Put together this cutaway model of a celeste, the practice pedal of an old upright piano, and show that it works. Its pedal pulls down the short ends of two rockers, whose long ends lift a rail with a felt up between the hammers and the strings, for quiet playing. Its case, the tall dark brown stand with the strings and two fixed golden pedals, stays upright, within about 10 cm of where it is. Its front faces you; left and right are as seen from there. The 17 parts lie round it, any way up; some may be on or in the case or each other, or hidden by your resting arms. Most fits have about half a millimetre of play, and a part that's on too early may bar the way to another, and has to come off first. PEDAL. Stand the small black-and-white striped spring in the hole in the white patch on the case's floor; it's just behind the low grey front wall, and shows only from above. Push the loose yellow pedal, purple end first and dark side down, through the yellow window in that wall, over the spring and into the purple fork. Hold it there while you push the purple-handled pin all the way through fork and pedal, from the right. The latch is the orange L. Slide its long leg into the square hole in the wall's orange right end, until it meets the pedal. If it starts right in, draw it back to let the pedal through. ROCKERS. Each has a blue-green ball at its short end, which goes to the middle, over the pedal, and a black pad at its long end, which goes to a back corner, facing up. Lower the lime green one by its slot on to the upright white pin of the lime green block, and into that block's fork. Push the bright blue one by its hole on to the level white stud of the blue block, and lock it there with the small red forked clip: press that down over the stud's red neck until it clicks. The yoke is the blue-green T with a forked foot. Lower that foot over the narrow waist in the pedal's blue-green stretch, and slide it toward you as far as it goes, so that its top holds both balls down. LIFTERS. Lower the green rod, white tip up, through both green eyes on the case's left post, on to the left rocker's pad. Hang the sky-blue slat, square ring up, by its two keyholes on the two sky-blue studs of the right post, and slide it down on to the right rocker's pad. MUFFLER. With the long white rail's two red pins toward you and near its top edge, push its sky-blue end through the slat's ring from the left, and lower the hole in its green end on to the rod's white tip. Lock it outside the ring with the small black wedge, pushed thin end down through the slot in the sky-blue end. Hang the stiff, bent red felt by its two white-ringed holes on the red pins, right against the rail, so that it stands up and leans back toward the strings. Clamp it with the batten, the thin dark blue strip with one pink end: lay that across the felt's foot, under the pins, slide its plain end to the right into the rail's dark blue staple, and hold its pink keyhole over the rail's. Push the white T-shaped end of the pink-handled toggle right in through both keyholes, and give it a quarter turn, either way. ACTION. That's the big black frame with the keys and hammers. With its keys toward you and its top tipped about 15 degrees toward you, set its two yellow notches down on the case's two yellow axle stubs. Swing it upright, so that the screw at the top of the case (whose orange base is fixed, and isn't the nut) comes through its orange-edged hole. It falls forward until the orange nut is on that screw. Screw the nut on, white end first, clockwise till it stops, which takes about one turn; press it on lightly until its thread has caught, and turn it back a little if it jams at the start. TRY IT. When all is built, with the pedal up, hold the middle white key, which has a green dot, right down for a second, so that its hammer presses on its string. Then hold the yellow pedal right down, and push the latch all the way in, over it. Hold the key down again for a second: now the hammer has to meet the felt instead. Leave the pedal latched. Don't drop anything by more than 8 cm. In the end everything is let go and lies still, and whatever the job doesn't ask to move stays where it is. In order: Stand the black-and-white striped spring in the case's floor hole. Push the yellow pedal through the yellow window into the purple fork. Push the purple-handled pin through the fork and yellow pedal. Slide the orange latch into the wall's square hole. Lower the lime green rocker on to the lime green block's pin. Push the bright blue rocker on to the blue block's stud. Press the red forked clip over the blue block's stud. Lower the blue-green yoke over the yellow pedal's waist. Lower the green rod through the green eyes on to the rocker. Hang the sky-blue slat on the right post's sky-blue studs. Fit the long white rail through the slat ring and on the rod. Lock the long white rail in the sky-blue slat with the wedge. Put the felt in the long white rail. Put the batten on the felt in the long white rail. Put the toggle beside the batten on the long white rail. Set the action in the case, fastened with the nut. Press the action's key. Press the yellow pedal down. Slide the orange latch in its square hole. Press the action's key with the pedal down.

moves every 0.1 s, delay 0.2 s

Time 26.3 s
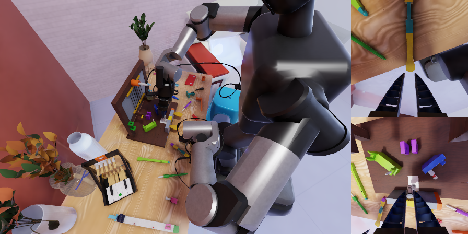C556 R484686371487598482528521594015e531582425 L531691304510599492562501579024e524601249

R501502499506499496490
R503504501508498495490
R502504499508498494490
R502503499506498496490
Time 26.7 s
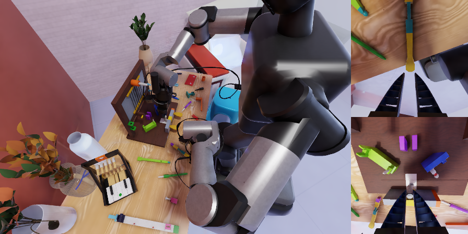C556 R485687371494599491526510596015e528582418 L531691304510599492562501579024e524601249

R500501499503500499490
hold
hold
hold
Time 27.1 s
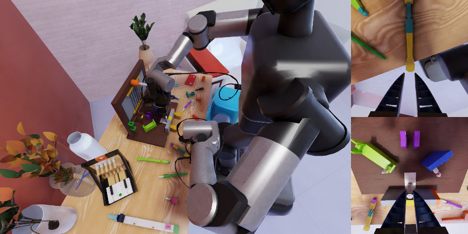C556 R486688370500600500524500597015e527584409 L531691304510599492562501579024e524601249

hold
R500502501
R500504501
R500505501
R501506500
R501506500
R502504500
